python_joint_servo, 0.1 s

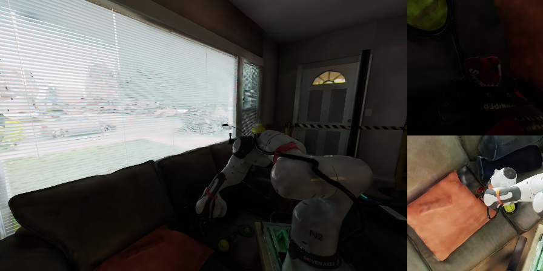R joints -74 80 23 -94 -19 168 -9, 428 -393 32, 28 18 -94, 63 71 32, 88. Camera 245 458 833, 15 -97 -17, -99 -15 -1
arm.servo_j([-1.300, 1.404, 0.410, -1.637, -0.333, 2.934, -0.156])
arm.gripper.move(0.088)

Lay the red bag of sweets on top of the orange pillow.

arm.servo_j([-1.290, 1.423, 0.410, -1.609, -0.324, 2.927, -0.147])
arm.gripper.move(0.087)
